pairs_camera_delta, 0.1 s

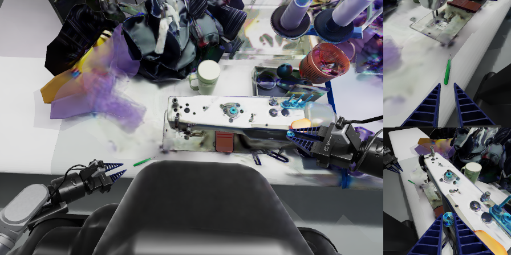R 286 19 571, -75 -28 60, 51 -82 26, 20. L -269 158 773, 68 -24 69, 54 80 -26, 25. Camera 865, 0 -30 -95

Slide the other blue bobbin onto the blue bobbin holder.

R: position x=+26 y=-25 z=+0 rotation rx=+0.2 ry=+0.2 rz=+0.1 grip=-20 | L: position x=+0 y=+0 z=+0 grip=+1
